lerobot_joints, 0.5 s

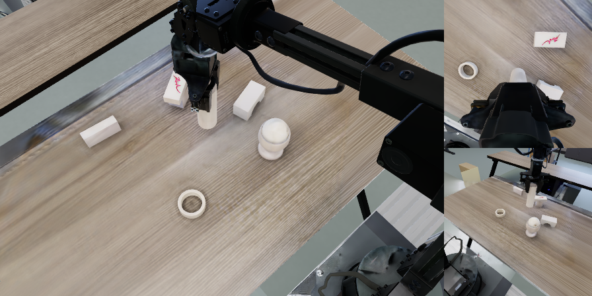R joints 0 12 5 1 73 -36, 342 8 130, 1 0 -100, 59 -81 1, 30. Camera 95 192 554, 35 -30 -89, -66 -75 0
{"j1.pos": 0.3, "j2.pos": 11.9, "j3.pos": 4.5, "j4.pos": 0.9, "j5.pos": 72.8, "j6.pos": -36.5, "grip.pos": 53}

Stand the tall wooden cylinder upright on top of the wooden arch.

{"j1.pos": -11.4, "j2.pos": 13.6, "j3.pos": 1.7, "j4.pos": 0.8, "j5.pos": 74.8, "j6.pos": -32.5, "grip.pos": 0}
